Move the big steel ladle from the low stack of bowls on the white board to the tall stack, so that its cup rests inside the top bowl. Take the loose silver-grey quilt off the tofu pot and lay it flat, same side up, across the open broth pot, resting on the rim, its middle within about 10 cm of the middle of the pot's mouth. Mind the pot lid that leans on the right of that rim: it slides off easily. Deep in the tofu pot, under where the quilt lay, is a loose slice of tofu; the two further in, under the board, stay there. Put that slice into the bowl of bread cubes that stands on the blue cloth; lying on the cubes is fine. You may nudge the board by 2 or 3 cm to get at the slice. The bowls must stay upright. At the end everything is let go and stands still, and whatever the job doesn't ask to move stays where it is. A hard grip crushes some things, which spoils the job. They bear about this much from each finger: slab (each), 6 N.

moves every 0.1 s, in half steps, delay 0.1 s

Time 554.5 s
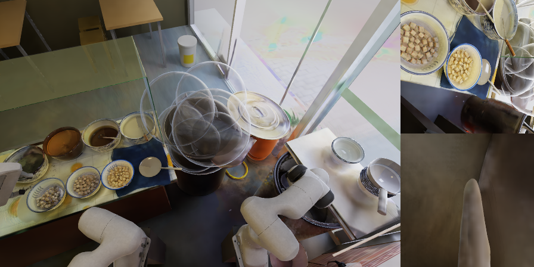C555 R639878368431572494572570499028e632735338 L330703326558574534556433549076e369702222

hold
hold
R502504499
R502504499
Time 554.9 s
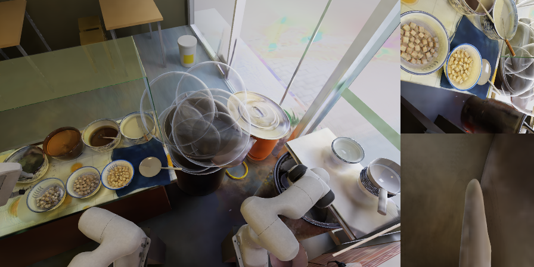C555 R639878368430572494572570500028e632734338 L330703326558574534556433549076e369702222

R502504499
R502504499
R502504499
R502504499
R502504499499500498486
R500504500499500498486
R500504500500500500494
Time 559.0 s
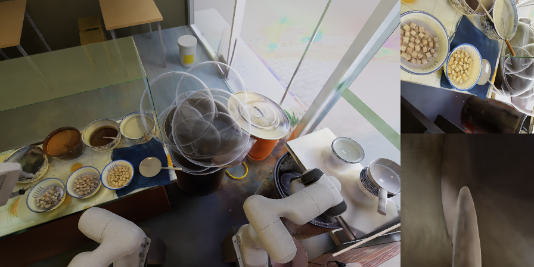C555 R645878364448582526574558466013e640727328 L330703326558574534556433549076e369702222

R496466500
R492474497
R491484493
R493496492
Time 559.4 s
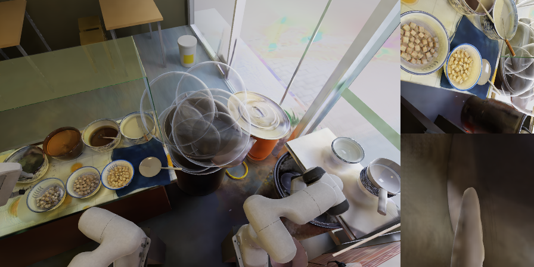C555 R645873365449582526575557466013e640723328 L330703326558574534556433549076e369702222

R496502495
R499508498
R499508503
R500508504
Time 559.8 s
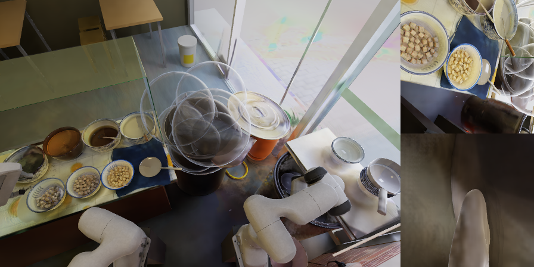C555 R644873364449582526574558466013e641721328 L330703326558574534556433549076e369702222

R500508504
R501510504
R503510501
R503510501
R503510501
R503510501500500500517
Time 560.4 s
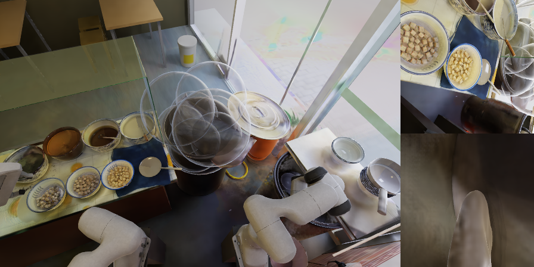C555 R644873364448581527574558466013e641722328 L330703326558574534556433549076e369702222

R503510501500500500517
R504510500500500500509
R504508499
R503510497
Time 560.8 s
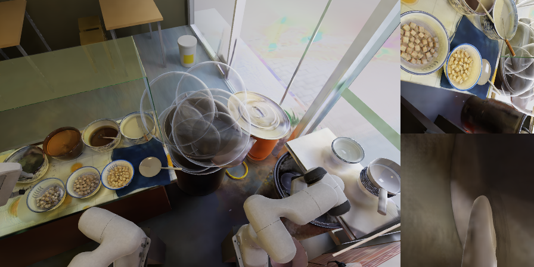C555 R645874364449582527574558466030e641723328 L330703326558574534556433549076e369702222

R502512495497500499500
R504512494
R505514492497500497500
R507514491
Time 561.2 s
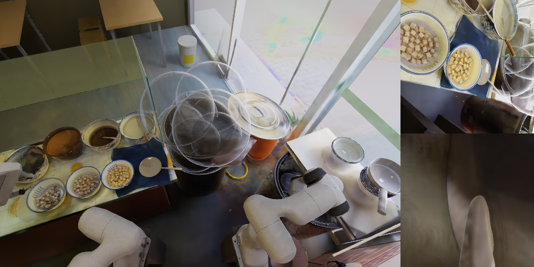C555 R645875364449582527574558466030e641724328 L330703326558574534556433549076e369702222

R507514491496498495500
R505514492496498495500
R505514492496498495500
R503510492
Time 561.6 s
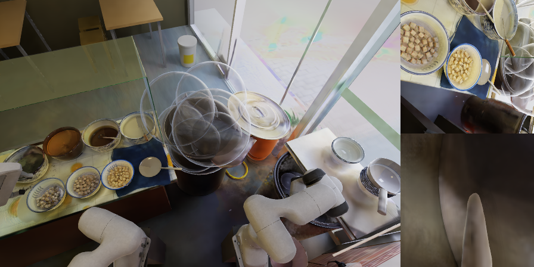C555 R646878363451583526575556465030e641726328 L330703326558574534556433549076e369702222

R502506495
hold
hold
hold
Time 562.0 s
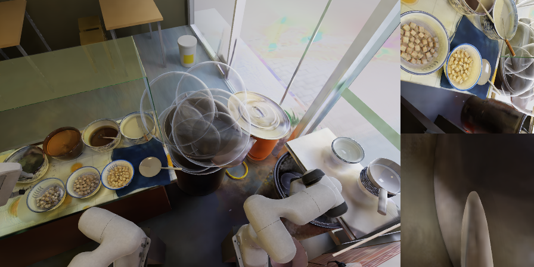C555 R646879363451583526576555465030e640727328 L330703326558574534556433549076e369702222

hold
hold
hold
hold
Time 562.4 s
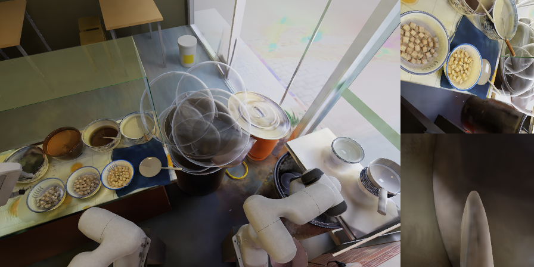C555 R646879363452584525576554465030e640727328 L330703326558574534556433549076e369702222

hold
hold
L500500500500500500460
L500500500500500500460
L500500500500500500468
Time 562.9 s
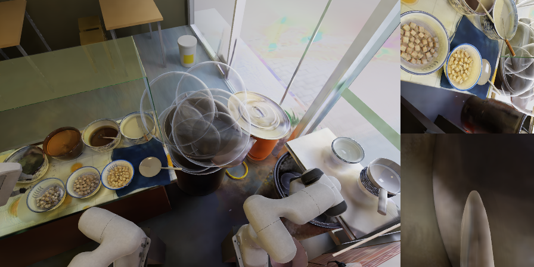C555 R646879362452584525576554465030e640727329 L330703326558574534556433549040e369702222

L500500500500500500489
L500500500500500500507
hold
hold
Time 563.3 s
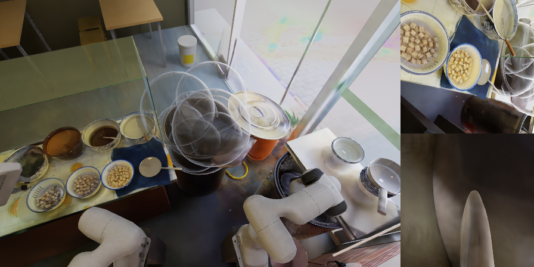C555 R647879363452584525576554465030e640727329 L330703326558574534556433549027e369702222

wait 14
L500500500500500500485
L500500500500500500485
L500500500500500500494
L500500500500500500507
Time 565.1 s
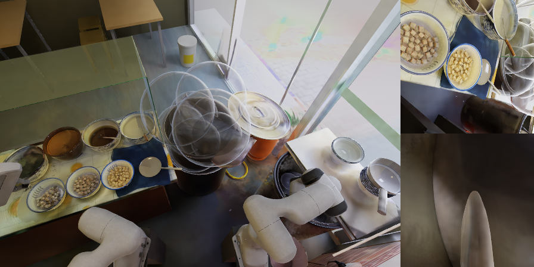C555 R646879362452584525576554465030e640726328 L330703326558574534556433549011e369702222

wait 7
R498500501
R496498501501500504500
R494498500502500506500
R494496500503500507500
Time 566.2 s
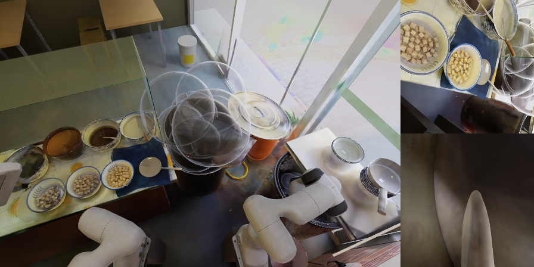C555 R646878362451583525576555465030e640726328 L330703326558574534556433549011e369702222

R496498500
hold
hold
hold
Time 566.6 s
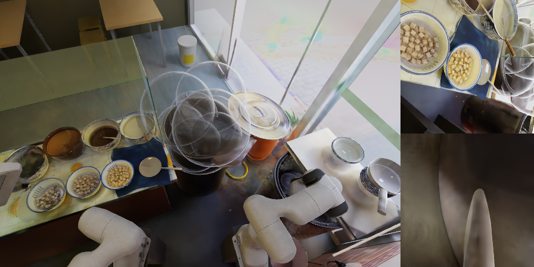C555 R645878362449582526574557466030e641726328 L330703326558574534556433549011e369702222

hold
hold
R501502502502500499483
R501502502502500499483
hold
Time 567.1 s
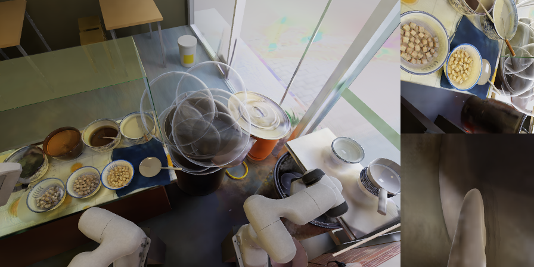C555 R645878362449582526574558466011e641726328 L330703326558574534556433549011e369702222

hold
hold
hold
hold
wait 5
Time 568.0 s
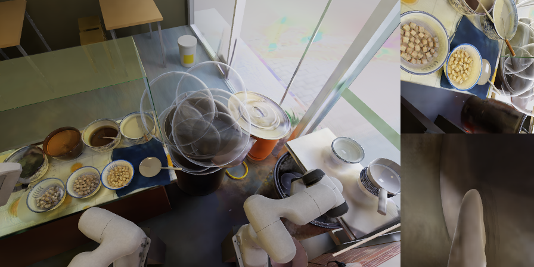C555 R645878362449582526574558466012e641726327 L330703326558574534556433549011e369702222

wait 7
R502498499
R503494501499504498500
R501488502
R501484502499508498500
R498480501502512499500
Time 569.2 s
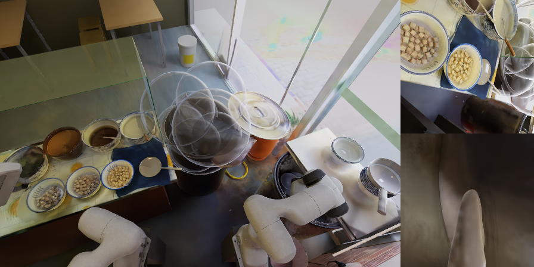C555 R646878362449582527575557466012e641726327 L330703326558574534556433549011e369702222

R498474501502516499500
R496470500502520499500
R496466500501522497500
R496468500502516499500
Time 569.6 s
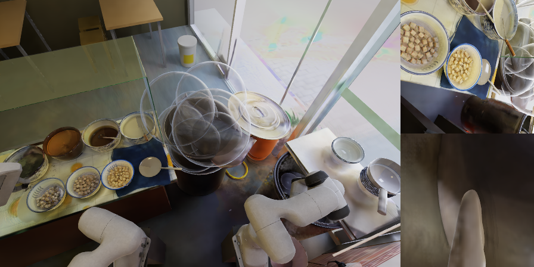C555 R646877363452582531573557462012e642726324 L330703326558574534556433549011e369702222

R495468498500510500500
R495472498500506500500
R497474497
R495476498
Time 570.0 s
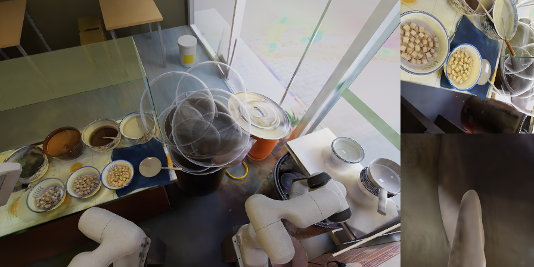C555 R646876363454582533572557459012e643725323 L330703326558574534556433549011e369702222

R495476498
R495478498
R497484499
R497490499
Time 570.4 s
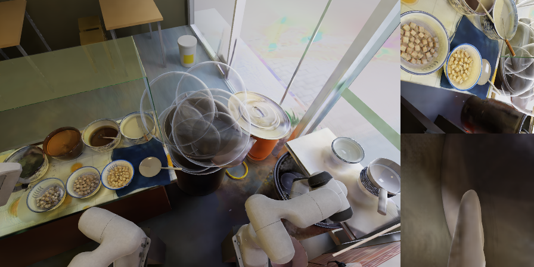C555 R646873363454582534571557458012e643723323 L330703326558574534556433549011e369702222

hold
R500504500
R500508500
R501508502
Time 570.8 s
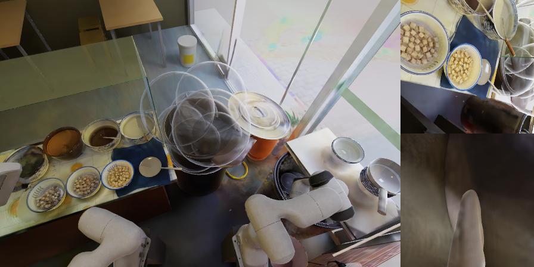C555 R645872363454582534571557458012e643721323 L330703326558574534556433549011e369702222

R501508502
R501508502
R503508501
R502508499
R504508499
R504508499
R503506501
R503506501
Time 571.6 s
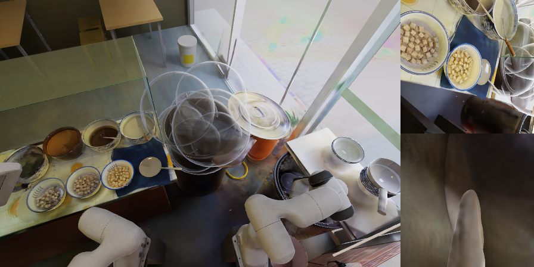C555 R645872363454582533571556458012e643721323 L330703326558574534556433549011e369702222

R501506504
R501506502
R501506502
hold
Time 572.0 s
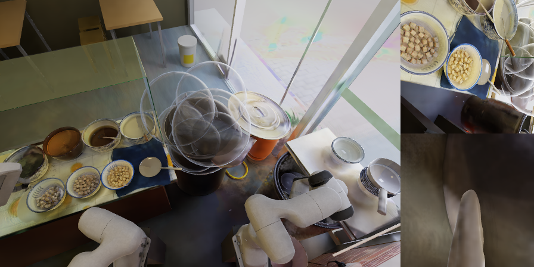C555 R646873363455583534571556458012e643722323 L330703326558574534556433549011e369702222

hold
hold
hold
hold
